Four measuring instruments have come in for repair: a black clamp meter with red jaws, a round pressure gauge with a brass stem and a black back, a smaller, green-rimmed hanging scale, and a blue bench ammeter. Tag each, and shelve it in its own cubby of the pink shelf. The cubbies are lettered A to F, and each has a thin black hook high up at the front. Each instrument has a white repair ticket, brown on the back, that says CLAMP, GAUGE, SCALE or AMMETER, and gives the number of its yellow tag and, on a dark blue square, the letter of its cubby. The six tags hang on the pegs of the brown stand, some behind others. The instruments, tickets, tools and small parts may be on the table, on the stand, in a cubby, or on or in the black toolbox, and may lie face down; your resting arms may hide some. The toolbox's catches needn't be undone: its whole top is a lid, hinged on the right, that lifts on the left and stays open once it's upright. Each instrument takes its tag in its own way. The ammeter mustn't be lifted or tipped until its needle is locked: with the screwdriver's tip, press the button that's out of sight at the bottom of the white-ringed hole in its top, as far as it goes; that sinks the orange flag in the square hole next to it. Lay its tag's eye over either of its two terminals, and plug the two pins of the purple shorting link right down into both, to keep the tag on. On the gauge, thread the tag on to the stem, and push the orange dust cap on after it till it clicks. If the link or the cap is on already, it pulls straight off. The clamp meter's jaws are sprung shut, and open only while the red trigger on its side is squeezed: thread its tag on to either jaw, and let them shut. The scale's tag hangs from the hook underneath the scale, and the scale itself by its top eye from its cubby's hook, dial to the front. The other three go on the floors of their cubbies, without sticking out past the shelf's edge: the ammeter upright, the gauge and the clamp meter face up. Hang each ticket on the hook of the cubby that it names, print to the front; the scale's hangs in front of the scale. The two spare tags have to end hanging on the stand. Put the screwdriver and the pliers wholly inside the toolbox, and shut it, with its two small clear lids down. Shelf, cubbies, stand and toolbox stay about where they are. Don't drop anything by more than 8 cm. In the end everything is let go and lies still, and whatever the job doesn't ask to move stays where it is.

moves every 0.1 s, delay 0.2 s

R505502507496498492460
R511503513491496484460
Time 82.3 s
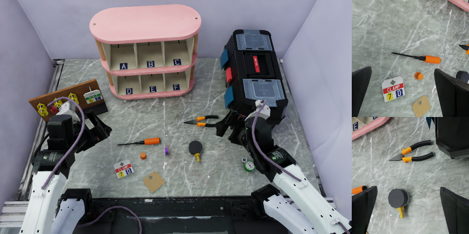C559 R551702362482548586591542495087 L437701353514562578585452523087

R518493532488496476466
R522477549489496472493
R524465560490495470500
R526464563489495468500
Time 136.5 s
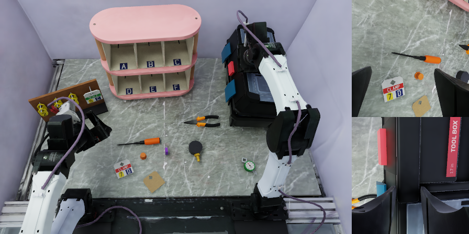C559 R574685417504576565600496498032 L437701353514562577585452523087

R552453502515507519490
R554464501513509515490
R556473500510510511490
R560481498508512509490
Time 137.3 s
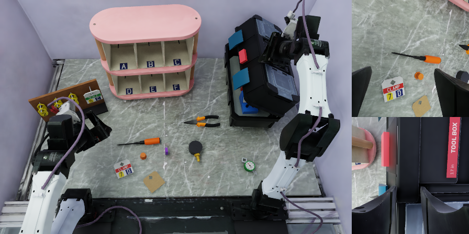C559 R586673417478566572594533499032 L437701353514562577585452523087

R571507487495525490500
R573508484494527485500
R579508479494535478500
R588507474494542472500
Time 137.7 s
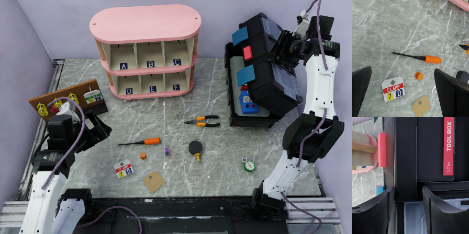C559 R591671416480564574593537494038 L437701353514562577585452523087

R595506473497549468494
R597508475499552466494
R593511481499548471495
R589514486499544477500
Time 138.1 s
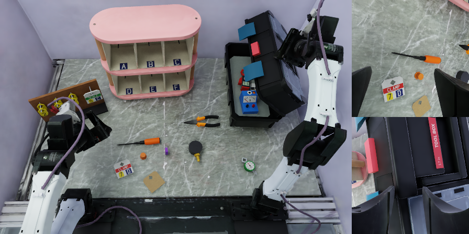C559 R601665414507559580593525474035 L437701353514562577585452523087

R579517489497536483500
R570517492498529487500
R560517495499523490500
R550515497500518492500
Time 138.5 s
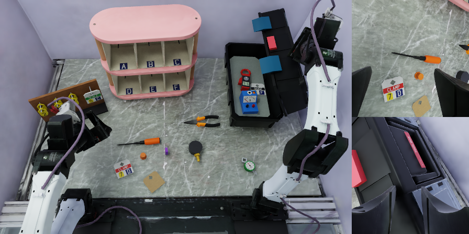C559 R615661412537552577586513450033 L437701353514562577585452523087

R540512500501514494500
R532508502502511495500
R526504503503508496500
R523500504504507496500
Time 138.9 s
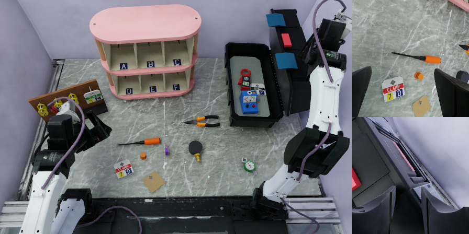C559 R624661410549549573580509440033 L437701353514562577585452523087

R521496505506506496500
R520492506507505496500
R520488506508505496500
R521485507510505495500
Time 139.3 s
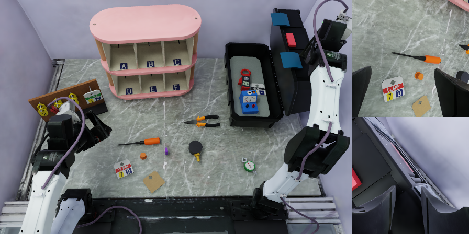C559 R626661410551548571578508439033 L437701353514562577585452523087

R521478507511505495500
R520472506512505494500
R516463503512505494500
R511453500512505495500
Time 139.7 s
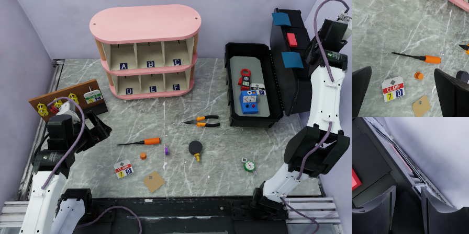C559 R627661410551548571578508438033 L437701353514562577585452523087

R497447497511504496540
R484447496509504497540
R466460498505503499536
R453470500502503501509
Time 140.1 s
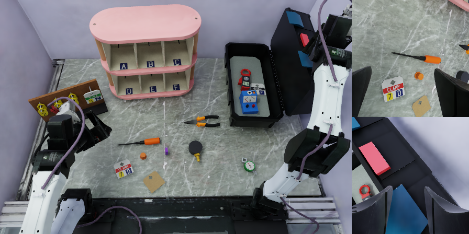C559 R624652408552546572578508438071 L437701353514562577585452523087

R459479501501505501506
R470486501501507502500
R492490500503508501500
R507489501505509500500
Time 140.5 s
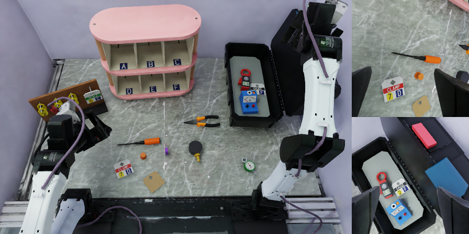C559 R605647409546550573582507443080 L437701353514562577585452523087

R514486502508509499500
R515482506510508498500
R515480508511507498500
R514479509511507498500
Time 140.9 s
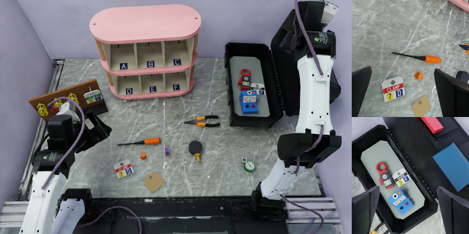C559 R603649406547555569580505441080 L437701353514562577585452523087

R512480509511506498500
R509480510511504498500
R506483510509503499500
R504486509508501499500
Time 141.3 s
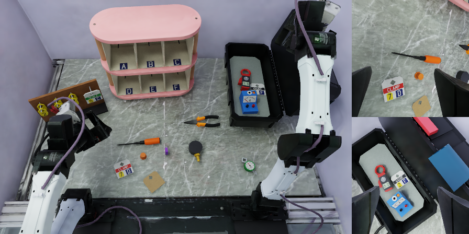C559 R605648407551552569578506438080 L437701353514562577585452523087

R503490506506501500500
R502495505504500500500
R501499502
hold
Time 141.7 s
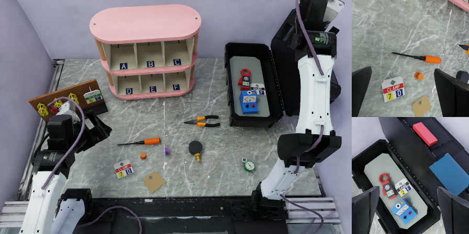C559 R606644409552547571577510437080 L437701353514562577585452523087

R499504498
R499504498
R499504498
R499502498
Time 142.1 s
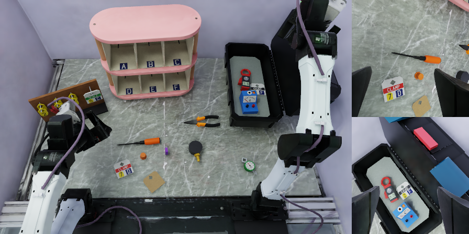C559 R606644410552546572577510437080 L437701353514562577585452523087

R499502498
R499502498
R499502498
R499501498
R499500498
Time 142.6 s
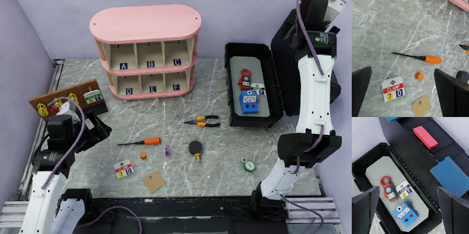C559 R606644410552546571577510437080 L437701353514562577585452523087

R499499498
R499499498
R499499498 L511499505502499501500
R499499498 L521499510504497503500
R499499498 L545505510503503507500
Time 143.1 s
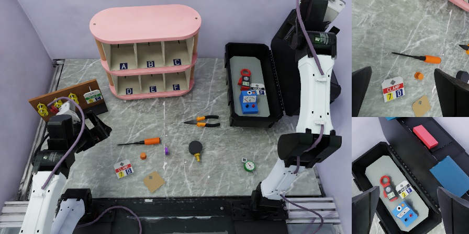C559 R606645410552547571577510437080 L437701353514562577585452523087

R499498498 L559511511503505510500
L563520509501507515500
L563522509501507518500
L562520508501508518500
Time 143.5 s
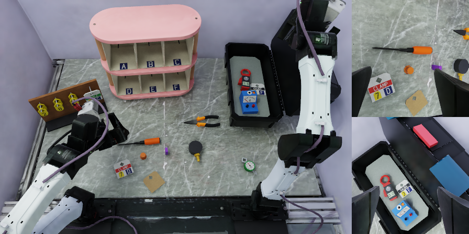C559 R606644409552547572577510438080 L458705352522565573592461507087

R500502501 L566514508502509516500
R500502501 L571508508503511513500
R500502501 L573509507502513513500
R500502501 L572512506501513514500
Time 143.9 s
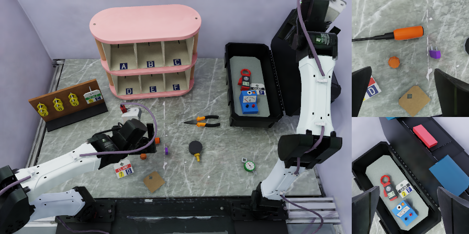C559 R606644409552546572577510438080 L480716350519574564598482491087

R500502501 L570514506501513515500
L571512506502512513500
L570512506503511511500
L556509506503507509500
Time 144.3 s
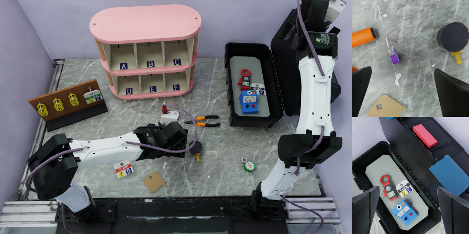C559 R606644409552547572577510437080 L509723350521578558596494473087

L542507505503504507500
L518503504503501506500
L503499504503500505500
L493498503503499505500
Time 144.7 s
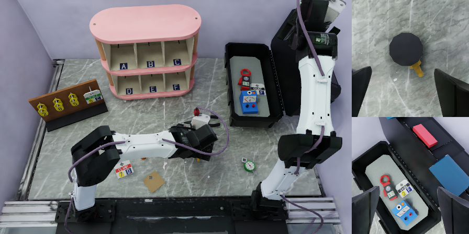C559 R606644409552547572577510437080 L524726351523579557594497467087

L492497503503499505500
L493497503503499505500
L493497503503499504500
L495497503502499503500
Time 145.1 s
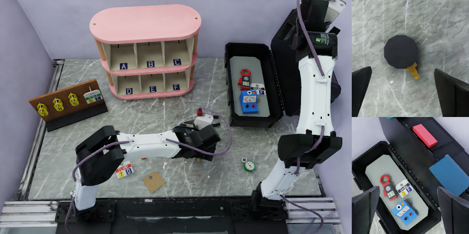C559 R606644409552547572577510437080 L524726351522579558594498467087

L497498502
L498498501
hold
hold
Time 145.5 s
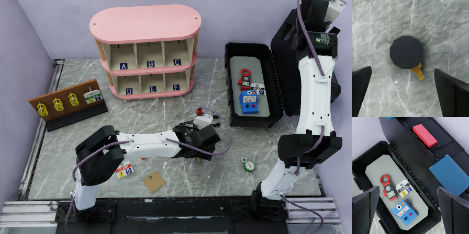C559 R606644409552547572577510437080 L523725352519578559595501468087

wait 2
L506502502501500499500
L512504506501499498500
L513508508
L512513510
L507515509
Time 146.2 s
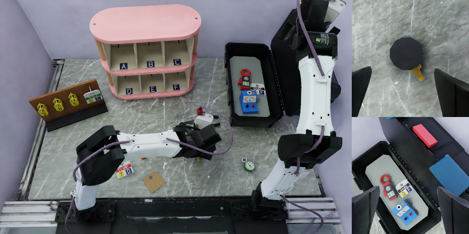C559 R606644409552547572577510437080 L524726353519578560595502468087

L507513510
L507510509
L505511509
L503512509500499499500
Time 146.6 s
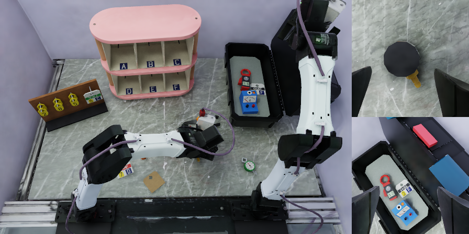C559 R606644409552547572577510437080 L526729354518578560595502468087

L501513509
L499514509
L500510508
L500506507
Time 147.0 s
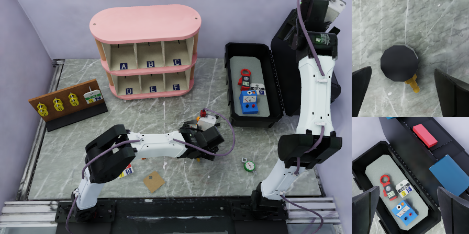C559 R606644409552547572577510437080 L526732354518578560595503468087

L500505505
L500505505
L500506504
L500506504
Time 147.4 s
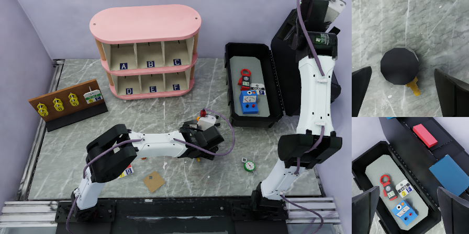C559 R606644409552547572577510437080 L526732355518578560595503468087

L499506504
L498506502
L498506499
L499504497
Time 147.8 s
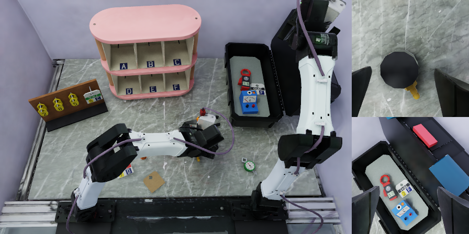C559 R606644409552547572577510437080 L526732357519577561595501469087

L500503497
L501501497
L501501498
L501500498
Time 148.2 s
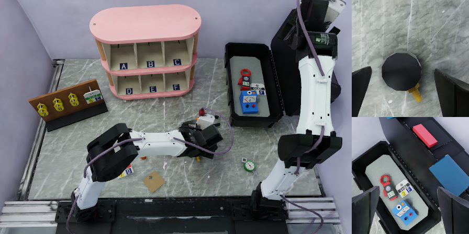C559 R606644409552547572577510437080 L526733357518577561595502469087

L500500498
hold
hold
hold
hold
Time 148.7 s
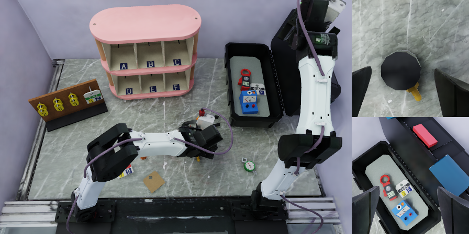C559 R606644409552547572577510437080 L526734356519578560595501469087

L500499499500500501460
L500499499500500500460
L500499499500500500460
L500499500500500500460
L500499500500500500460
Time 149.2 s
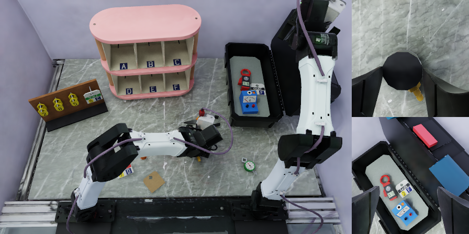C559 R606644409552547572577510437080 L526734356519578560595502469054

L500499500500500500460
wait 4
R483510493495497507492 L507486499500504498490
R467520486491494515492 L514473498499508496490
R448527476487490521494 L513467503502517497490
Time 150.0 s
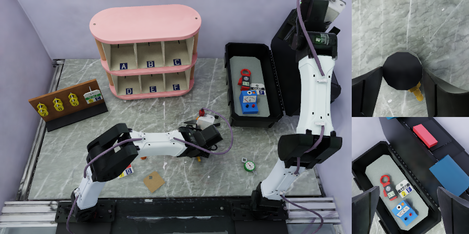C559 R605645409551548571577510438075 L526734356519578560595502468054

R433528467484487524500 L511462509505525497490
R424525461483485525500 L507462516512533497490
R422522456483485526500 L504463523517538496490
R423518457484486527500 L504465526522540496490
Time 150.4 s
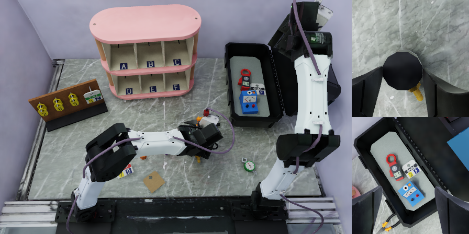C559 R591654404535564568581515444072 L527731356527579555587504451054

R423515458485486527500 L508465527525542496490
R422514458486485527500 L510461526530542495490
R422514457485485527500 L511456526533541494490
R422516456484485527500 L510449525537539493490
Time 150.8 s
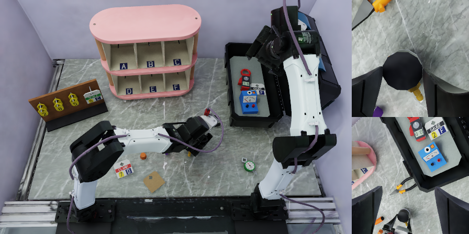C559 R569661397509578562584527454072 L522730361544574551564515424054

R422514457485485527500 L511444525539537492490
R422512458485485528500 L510440522542535492490
R422509460486485528500 L508438520543534492490
R422506461487485529500 L506436517546532492490
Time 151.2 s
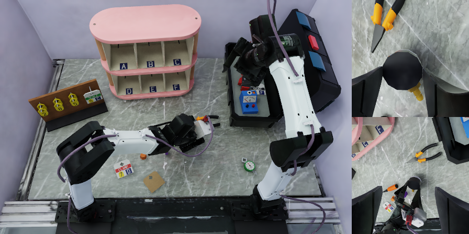C559 R547670387483587547584538461072 L519726365560562550535536414054

R422506461486486530500 L504433514547530493490
R429509462487488524500 L502430511549528493490
R436510466490491519500 L500428507550526493490
R448506467493493512500 L497427503551524493490
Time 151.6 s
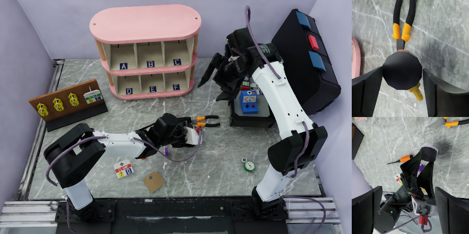C559 R526678378459586529580550465072 L516719368574547549510564424054

R459503467495494508500 L495427499552522493490
R475493476498496506500 L493426495553520494490
R487487484500499506500 L491425491554518494490
R496484490500500505500 L488429489553515495490
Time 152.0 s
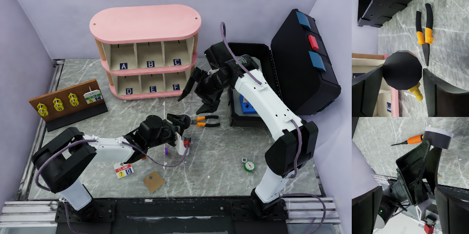C559 R512685370452586519579552468072 L512710368583530546495587452054

R498485491500500505500 L485432487552512496490
R498486490499500504500 L486444489542509496490
R498486490499500504500 L488454491532506496490
R499488491499500503500 L493461494522504495490
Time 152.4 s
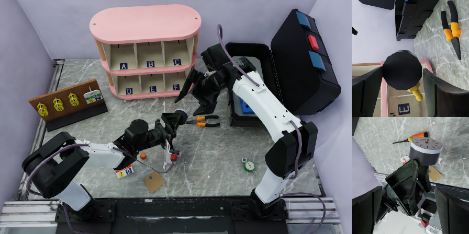C559 R511684370450584520578554468072 L506700366589514544488599492054

R499491492 L497466495516503494490
R500496494 L499469496512503493490
R500501496 L499471497510502493490
R500502497 L499473498508502493490
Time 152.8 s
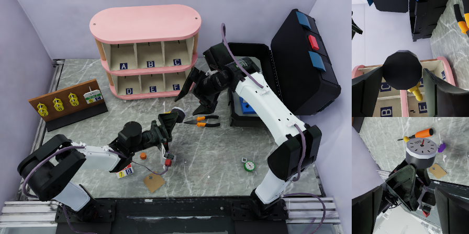C559 R511681368448583521576556468072 L506698365590511543487599501054

R500501498 L499474498508502493490
L499475498507502494490
L499481499506501495490
R500500502 L500489499503501497490
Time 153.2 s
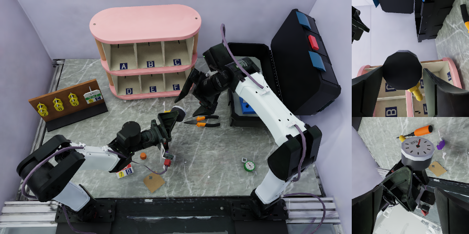C559 R511681367448583519577555468072 L506694365590506542491599505054

R500500503 L500496500
R499500503 L500502501
R499500503 L500504501
R500501502 L500504501
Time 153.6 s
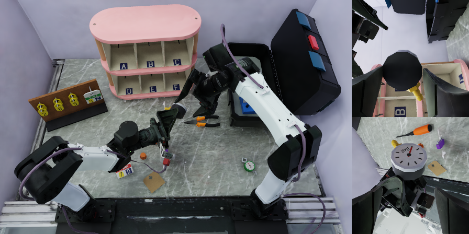C559 R511681367448583519577555468072 L506690364591502541494599509054

R500502502 L500504501
R500503502 L500504501
R500503501 L500503501
R500502502 L500503501
R500502501 L500503501
R500502501 L500504501
L500503501
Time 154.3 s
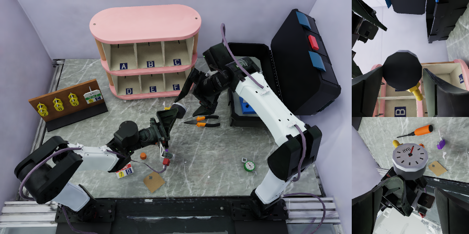C559 R511681367448583519577555468072 L506690364591502541494599509054

L500503501
L500503501
L500503501
L500503501
L500502501
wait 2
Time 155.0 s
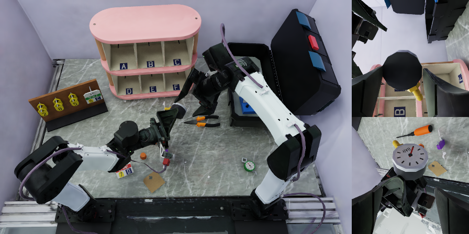C559 R511681367448583519577555468072 L506691364591502541494599509054

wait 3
R498503504501500502500
R495505508502501504500
R494510509501501504500
R495513508500501504500
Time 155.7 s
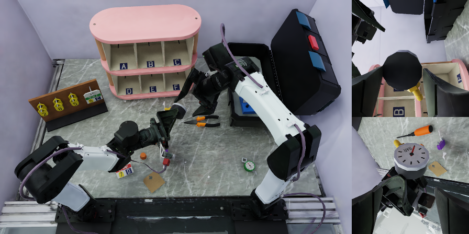C559 R510681368448583520577556468072 L506691364591503541493599508054

R495512506499502504500
R494513505498501504500
R493513503498501503500
R491512503498501503500
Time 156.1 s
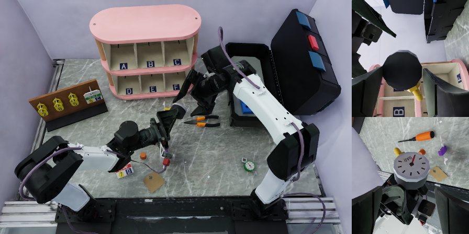C559 R509685370447582521576557468072 L506691364591503541493599508054

R491513503498501502500
R491513502497500502500
R491513501
R493512500497500501500
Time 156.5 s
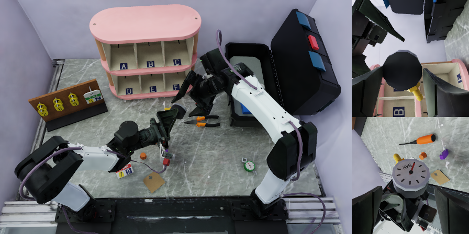C559 R507688371446581522575558468072 L506691364591503541493599508054

R493513498497500501500
R493513496496500501500
R495512496496500500500
R496509498497500500500
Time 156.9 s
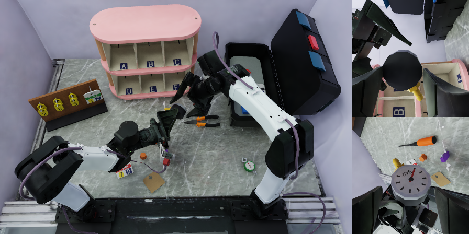C559 R506690372446582521575558467072 L506691364591503541493599508054

R497506498
R498505498
R498505498
R498504498
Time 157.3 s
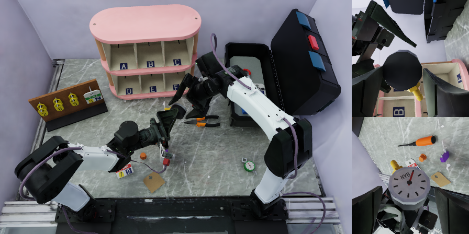C559 R505691372446582520575557467072 L505691364591503541493599508054

R499505498
R499504498
R499503498
hold
hold
